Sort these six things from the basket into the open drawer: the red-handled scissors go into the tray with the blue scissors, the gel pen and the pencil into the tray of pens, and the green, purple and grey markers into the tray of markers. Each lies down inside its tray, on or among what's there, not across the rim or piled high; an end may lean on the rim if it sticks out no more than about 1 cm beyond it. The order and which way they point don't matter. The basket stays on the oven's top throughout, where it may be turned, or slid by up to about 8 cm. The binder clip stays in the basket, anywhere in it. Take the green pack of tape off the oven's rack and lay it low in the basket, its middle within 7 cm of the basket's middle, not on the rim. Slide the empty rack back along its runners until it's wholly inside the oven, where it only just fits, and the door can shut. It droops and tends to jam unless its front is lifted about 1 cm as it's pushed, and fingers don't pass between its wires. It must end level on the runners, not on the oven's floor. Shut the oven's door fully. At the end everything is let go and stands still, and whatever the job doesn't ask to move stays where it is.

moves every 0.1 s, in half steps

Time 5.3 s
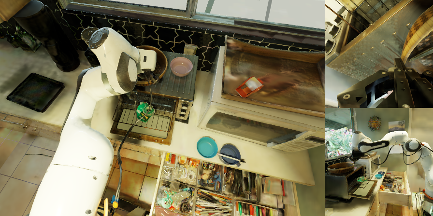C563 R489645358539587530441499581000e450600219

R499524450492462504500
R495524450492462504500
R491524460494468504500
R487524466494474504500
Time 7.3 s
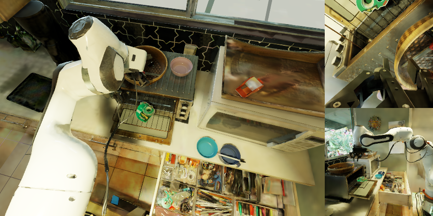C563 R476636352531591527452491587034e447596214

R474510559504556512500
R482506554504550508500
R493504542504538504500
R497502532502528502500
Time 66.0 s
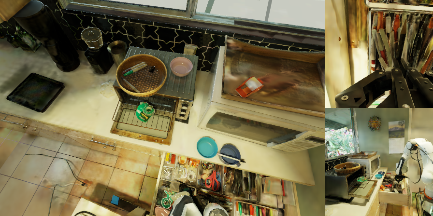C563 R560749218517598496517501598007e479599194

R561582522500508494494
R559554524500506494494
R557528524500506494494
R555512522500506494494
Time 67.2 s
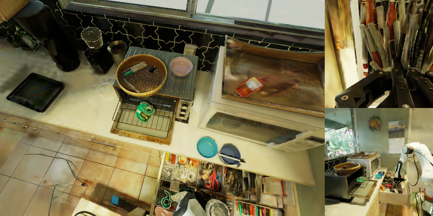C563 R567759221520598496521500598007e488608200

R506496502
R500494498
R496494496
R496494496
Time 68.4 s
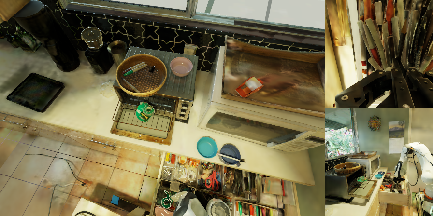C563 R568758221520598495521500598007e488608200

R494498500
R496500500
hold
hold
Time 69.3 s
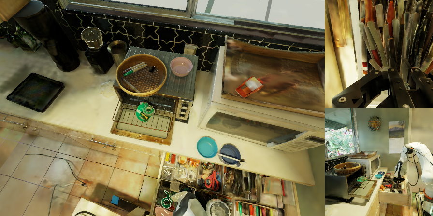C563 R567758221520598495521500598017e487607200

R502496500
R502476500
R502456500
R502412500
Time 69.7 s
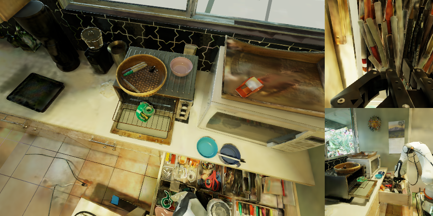C563 R568755221520598495521500598020e485605199

R498376498
R486342508502490502500
R471322517502484502500
R443324542504466500500
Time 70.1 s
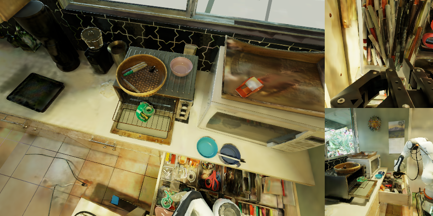C563 R569733223521598496517500599020e474595192

R418334564506452500500
R398352581508440500500
R389364591510434502500
R387372595510432502500
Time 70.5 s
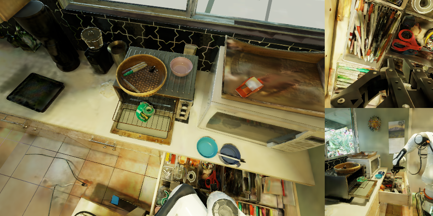C563 R556710236521598505488498599020e455586182

R389376597510430500500
R391380599510428500505
R391382601510428500505
R391388605510428500500
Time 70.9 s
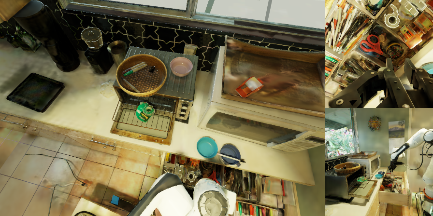C563 R542693249518597514458495590025e442583175

R391390611510428500500
R393394617510428500500
R394396623510426500500
R396400627510426500500
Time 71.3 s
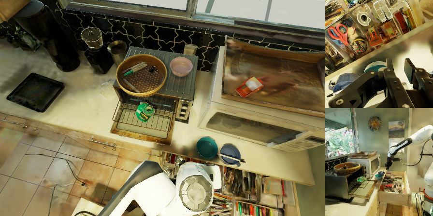C563 R524677265512597523428492569025e434583168

R398404631510428500500
R398406633510428500500
R398406635510428500500
R398406637510428502500
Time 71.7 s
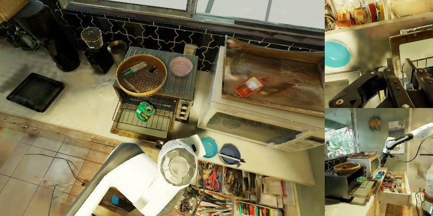C563 R504661283502595530406491534025e434583166

R400408641510426502500
R404414649510426502500
R407418657508426502500
R411428669508426502500
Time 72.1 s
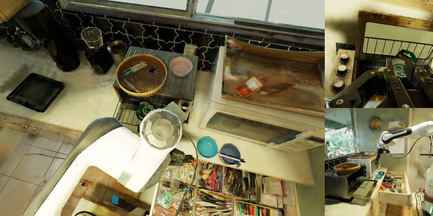C563 R486647300491594533400491498025e437583172

R413434678508424502500
R420448692508424502500
R428458702508424502500
R438474710508426504500
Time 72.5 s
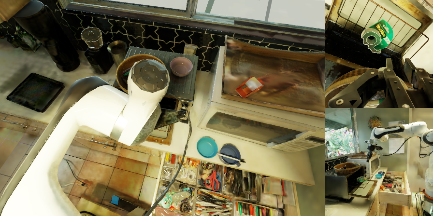C563 R474639318482593530406493466025e442585186

R446488715510428504500
R458500695508436506500
R467508673508446506500
R480504637510460506500
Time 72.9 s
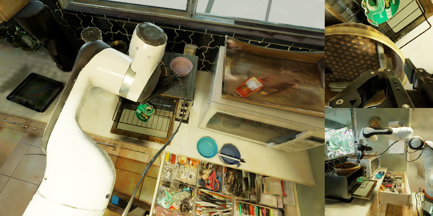C563 R465639341472593523422492438025e450595211

R489496608512472504500
R496494572510482504500
R499496550508488504500
R499498536506492502500
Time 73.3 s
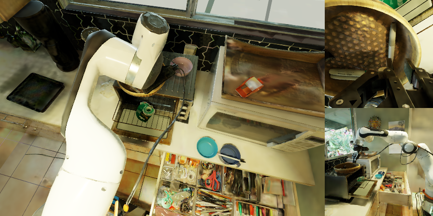C563 R464638350470592523428494430025e454604223

R499502530504494502500
R497504528504494502500
R497508528504494502500
R499508526504496502500
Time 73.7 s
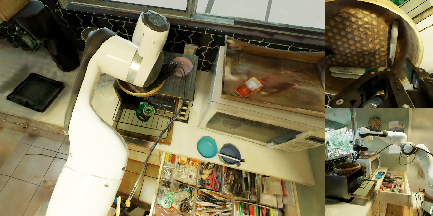C563 R463638352469592523430494429025e454606225

R499504520
R500496512
R498490504
R496490498
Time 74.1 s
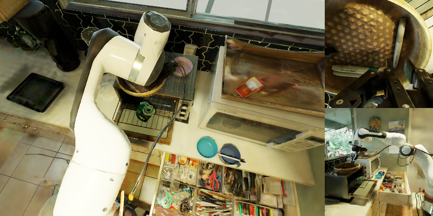C563 R464639355469592524430495428025e455608227

R496494496
R498498496
R498500494
R498502494
R500502496
R500502494
R500502494
R500502494
R500502496
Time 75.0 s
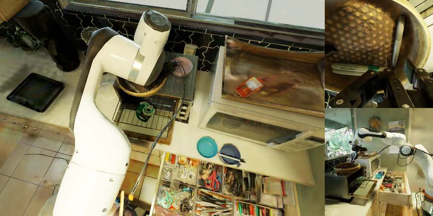C563 R463638355468592524431494428025e455608227

R500500496
R500498496
hold
hold
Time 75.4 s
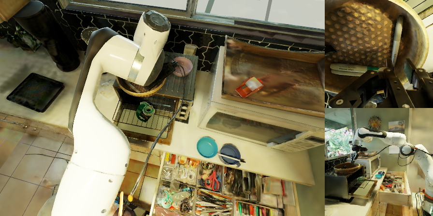C563 R463638354468592523431494428025e455608227

hold
hold
R504502502
R504502504
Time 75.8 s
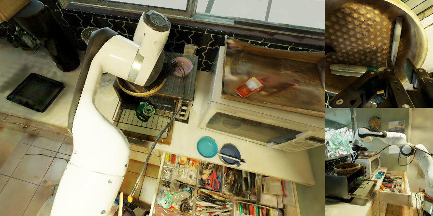C563 R463638353468592523431494428025e455608227

R502500504
R502500504
R500500504
R500500504
hold
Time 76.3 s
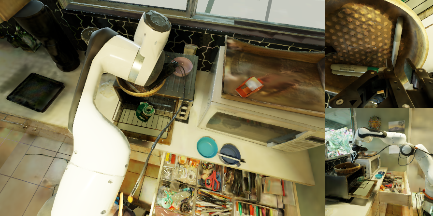C563 R463638354468592523430494429025e455608227

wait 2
R496526500494500502500
R492550498488500502500
R488572498484498504500
R484584500482500503500
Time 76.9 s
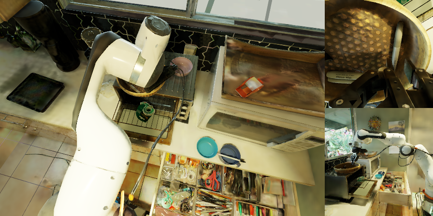C563 R463644353467592520431490429025e455608227

R484578500484500502500
R486566498488500500500
R488546500492500500500
R492534500
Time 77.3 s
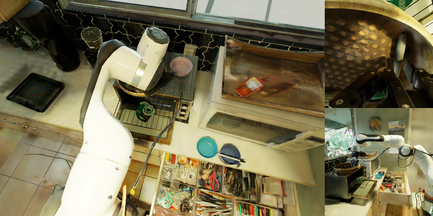C563 R461654353465593514431485429025e455610229

R496520502
R498512502
R498506502
R498504502
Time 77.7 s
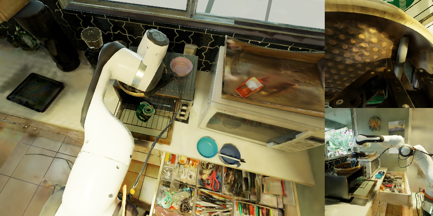C563 R460656353465593514431485429025e455610229

R498504500500500496476
R498504500500500496476
R498504500500500498478
R500502496498500498488
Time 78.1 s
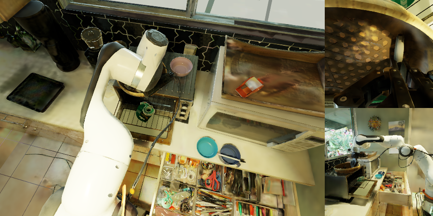C563 R460656354465593515431485429011e455610229

R502502496498500498489
R502502496498500498489
R502502496498500498489
R502502496
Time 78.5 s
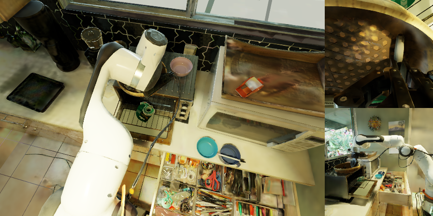C563 R460656354466593514431486429011e455610229

R502502496
R500502496
R500502496
R500502498
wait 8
R504486500
R506468502
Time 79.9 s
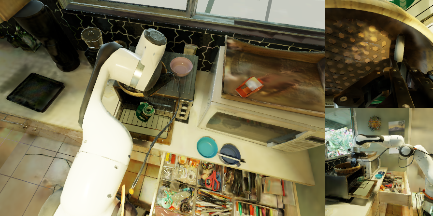C563 R460656353467593513431485429011e455610229

R508432506508500500490
R509396518520500499490
R514370510528504499490
R516354494534508497490
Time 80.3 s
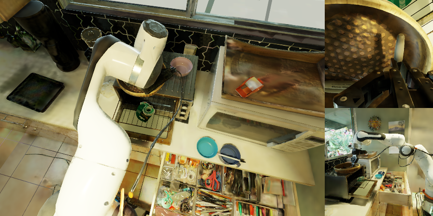C563 R463645353469593519430491429011e454607226

R527388455526520499490
R522430441518522501490
R531472397510534504490
R542506365506544506490
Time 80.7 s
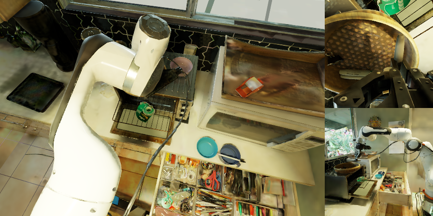C563 R469635345474592529421497438011e451596212

R555524338506554506490
R565538320506560504490
R568558312504562506490
R573582318502562506490
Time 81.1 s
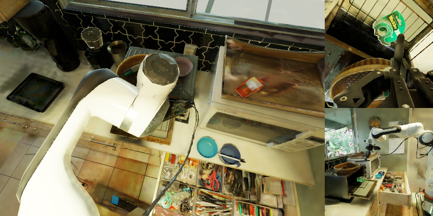C563 R481639322483593534407497463011e444586189

R581588332504562506490
R592582351506562502490
R598574363508562500490
R604570371508560498490
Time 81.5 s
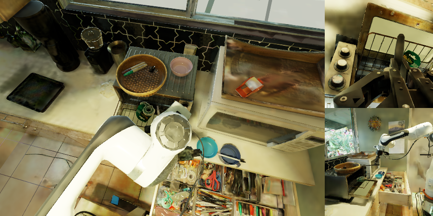C563 R493653301491593535401495490011e438583174

R608568377506560498490
R610566381506560498490
R613566385506560498490
R615564389506560496490
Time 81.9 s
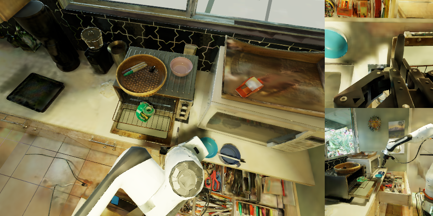C563 R511669279503594535403495523011e434583167

R619564391506560496490
R623564394506560496490
R627562396504560496490
R633562400504562496490
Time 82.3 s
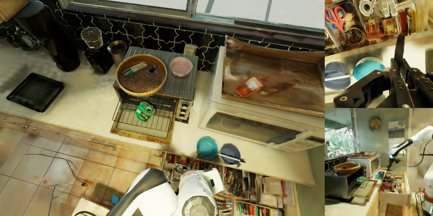C563 R528682260514594531414495551011e434583167

R641564404504562496490
R649568408502562496490
R657570411502560496490
R663570415500560496490
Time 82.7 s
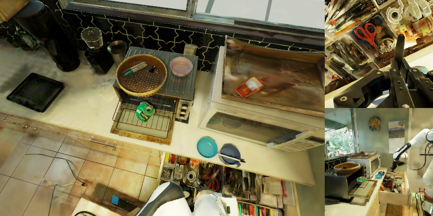C563 R546694244522594525434496575011e441583172

R668570417500560496490
R678568421500560496490
R684566421500560496490
R688568421498562494490
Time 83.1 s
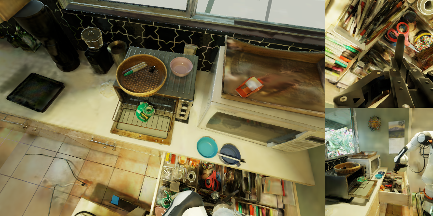C563 R562705231527595517456496590011e453585179

R692570420498562494490
R692572420498560494490
R694574418498560494490
R695576416496560494490
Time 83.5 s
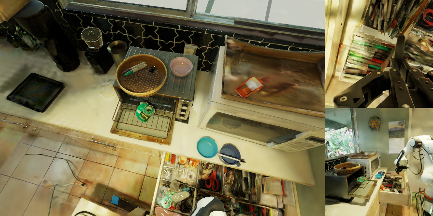C563 R586718214530595505489498599011e472594188

R694580418496558494490
R678602429496552494490
R662622439498546494490
R623644466498532494490
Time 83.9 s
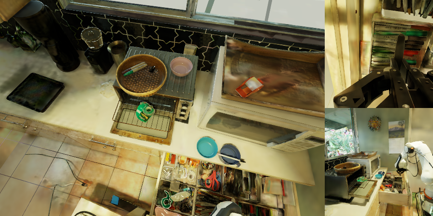C563 R605734202530595495514501599011e490607195

R592656485500520494490
R570636502500510492490
R558614512502506492490
R554574514504504490490
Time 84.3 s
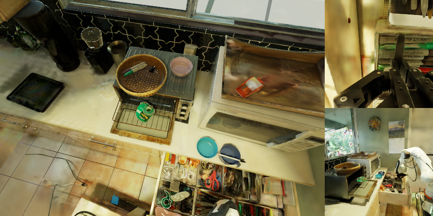C563 R608755199528595491519503598011e500622199

R552542514506502490490
R548514509506502490490
R542500507506502492490
R538500507504502494490
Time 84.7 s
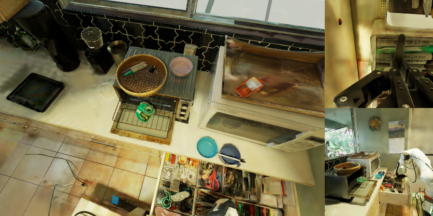C563 R610760200530595492520503598011e503626200

R536500507504502494490
R534500507504502494490
R534500507504502494490
R530500507504500494490
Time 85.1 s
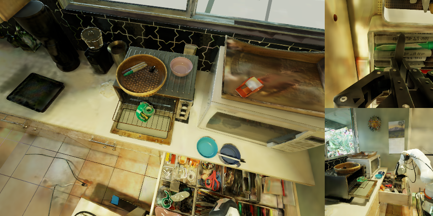C563 R612760200530595492521501598011e504627200

R522498505
R514498502
R506496500
R500494500
